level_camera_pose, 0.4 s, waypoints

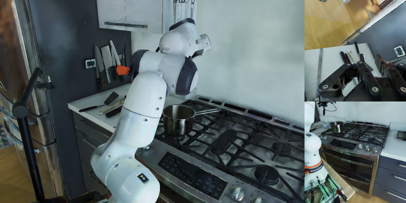R -28 308 1131, -88 45 16, -21 -66 72, 30. Camera 645, 0 41 91, 100 0 0
R493577533412545516479434572030

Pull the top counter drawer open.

R472599528436577510436441549030
